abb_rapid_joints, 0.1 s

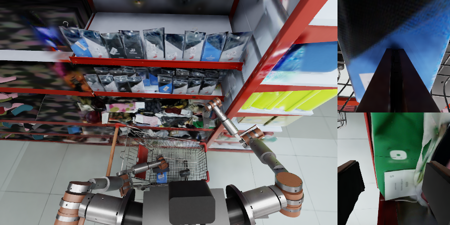R joints -45 75 61 -70 23 105 -54, 546 -264 394, 8 -15 -99, 99 -8 9, 50. L joints -99 -104 148 -47 -18 66 -65, 209 112 68, -27 -2 -96, 4 -100 1, 0. Camera 25 55 1538, 48 -2 -88, -4 -100 0
T_ROB_R: MoveAbsJ [-45.0,75.3,61.3,-70.1,22.6,105.3,-53.6], vmax, fine, tool0;
T_ROB_R: g_MoveTo 50.4;
T_ROB_L: MoveAbsJ [-98.8,-103.5,147.6,-46.5,-17.6,66.0,-65.1], vmax, fine, tool0;
T_ROB_L: g_MoveTo 0.0;

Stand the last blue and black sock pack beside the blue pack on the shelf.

T_ROB_R: g_MoveTo 50.1;
T_ROB_L: MoveAbsJ [-97.6,-103.2,148.2,-48.2,-16.8,66.6,-66.0], vmax, fine, tool0;
